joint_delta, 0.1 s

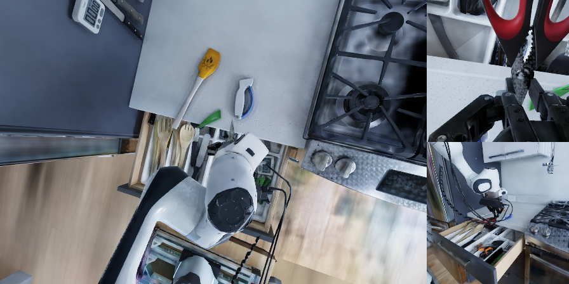R joints -13 4 13 -137 23 155 -38, 555 18 66, 24 17 -96, -30 95 10, 24. Camera 580 -33 663, -7 18 -98, 31 -93 -19

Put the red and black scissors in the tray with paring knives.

R512416511390572529498477
